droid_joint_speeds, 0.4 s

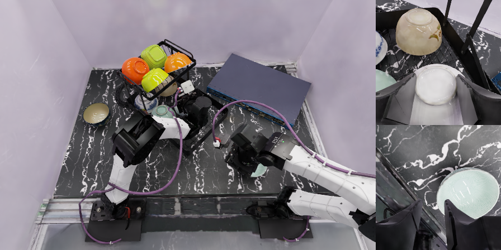R joints 50 61 48 -57 -2 -9, 129 -154 117, 21 27 -94, 86 -51 4, 30. L joints -46 123 71 37 -68 -22, 457 58 119, 91 40 -10, 41 -90 15, 53. Camera -126 25 850, 51 2 -86, 0 -100 -2

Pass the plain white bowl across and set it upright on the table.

[-0.31, -0.19, -0.06, 0.32, -0.53, -0.12, 0.67, -0.16, -0.48, -0.37, -0.22, 0.10, -0.77, 0.57]
